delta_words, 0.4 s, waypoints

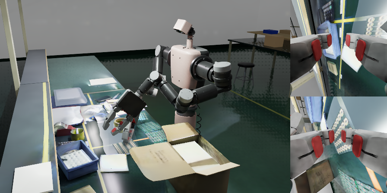R -124 834 1480, -24 57 -79, 16 82 55, 29. L -212 724 1403, -65 73 -23, 69 69 23, 50. Camera 865, 0 34 94, 100 0 0

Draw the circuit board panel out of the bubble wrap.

R right 37 down 2 away 41 tipaway 2 ccw 6 tipright 1 open 1 L left 1 away 2 tipaway 0 close 1
